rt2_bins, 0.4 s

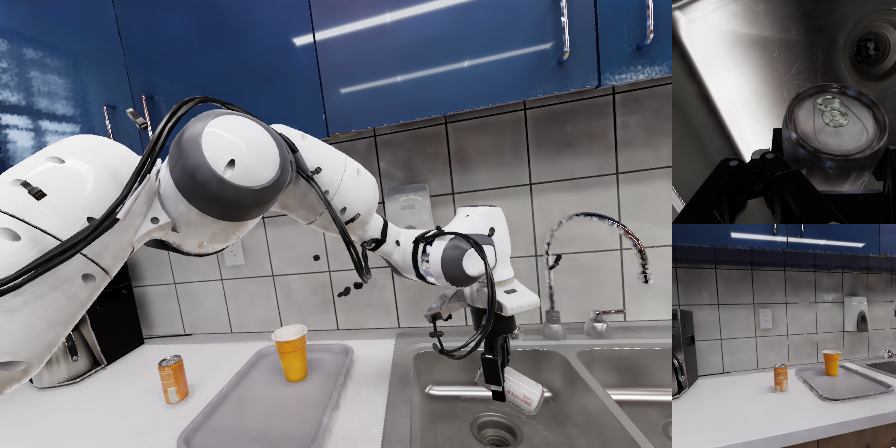R 567 -455 57, -2 -2 -100, 94 -35 -1, 58. Camera -58 -344 469, 96 25 -11, 24 -96 -14

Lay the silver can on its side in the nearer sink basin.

0 122 110 72 80 143 134 203
